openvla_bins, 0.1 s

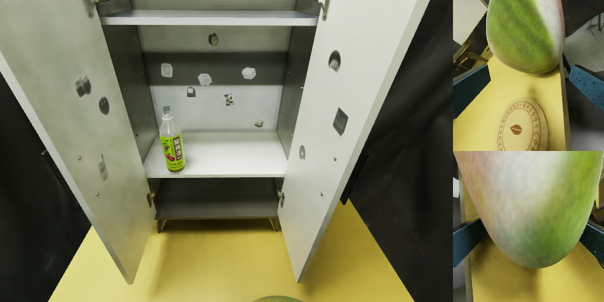R 262 523 580, -70 -14 70, 35 -92 16, 94. L -34 536 548, 81 2 58, 17 94 -28, 94. Base. Camera 812, 0 -81 -58

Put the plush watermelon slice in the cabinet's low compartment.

128 128 128 128 128 128 254 134 127 130 128 130 126 255 128 128 128
